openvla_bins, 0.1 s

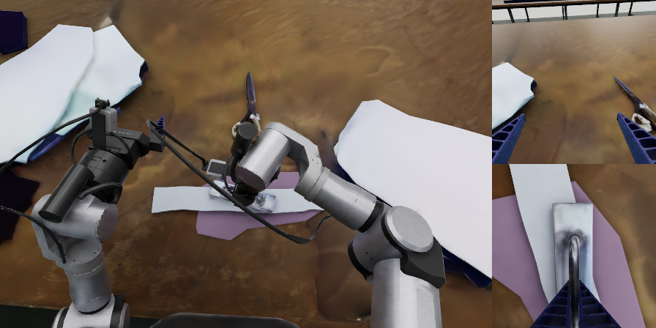R -12 77 825, -25 33 91, 27 -88 39, 9. L -247 -114 697, 17 -77 62, 98 18 -5, 103. Camera 840, 0 -41 -91

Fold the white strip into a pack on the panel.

130 126 121 127 128 128 0 127 136 133 113 126 127 233
